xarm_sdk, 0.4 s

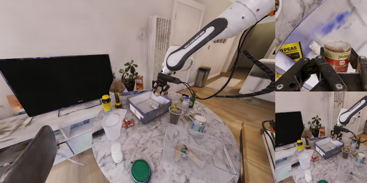R 669 -1 204, 21 16 -96, 77 58 26, 45. Camera 331 530 527, 65 -61 -44, -69 -72 -3
arm.set_servo_cartesian([669.0, -0.9, 204.3, 164.7, 0.1, 127.0])
arm.set_gripper_position(435)

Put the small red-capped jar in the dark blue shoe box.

arm.set_servo_cartesian([723.2, 30.4, 96.2, 167.9, -0.2, 125.9])
arm.set_gripper_position(55)
